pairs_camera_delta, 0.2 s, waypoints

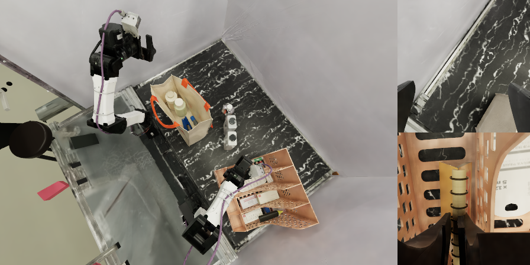R 221 226 948, 51 14 85, 26 92 -30, 8. L -238 -378 761, 35 -70 63, 92 37 -10, 91. Camera 1044, 0 -25 -97

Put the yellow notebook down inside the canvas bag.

R: position x=-7 y=-9 z=-57 rotation rx=+1.3 ry=+0.5 rz=-0.3 grip=-8 | L: position x=+1 y=+0 z=+1 rotation rx=+0.1 ry=-0.1 rz=+0.7
